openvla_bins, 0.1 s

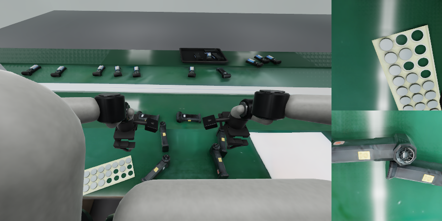R 238 103 525, -1 68 73, 2 -73 68, 89. L -140 112 523, -5 68 73, 4 73 -68, 89. Base. Camera 649, 1 -69 -72

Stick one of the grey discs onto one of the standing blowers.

128 128 128 128 128 128 252 128 128 128 128 128 128 252 132 128 128
